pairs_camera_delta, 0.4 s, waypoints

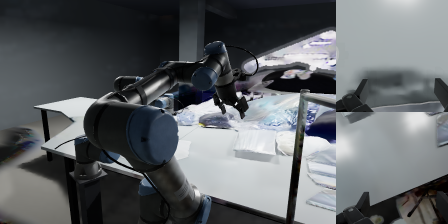R 276 15 1009, 36 78 51, 64 20 -74, 88. L 4 174 1943, 0 97 24, 95 7 -29, 88. Camera 674, 0 -97 -24

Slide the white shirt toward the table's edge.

L: position x=-2 y=+31 z=+2 rotation rx=+0.0 ry=+0.0 rz=+0.0
